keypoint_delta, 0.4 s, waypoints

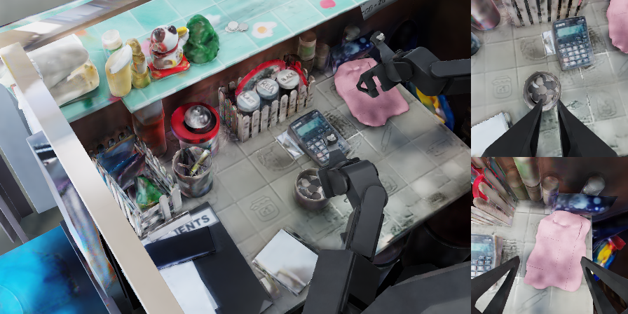R 360 1164 1051, -37 81 46, 78 0 62, 98. L 214 1170 745, -21 83 52, 93 0 37, 24. Camera 1267, 0 82 57, 100 0 0

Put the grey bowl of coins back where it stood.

R500500500497500497504500503 L520515508507499502498499501
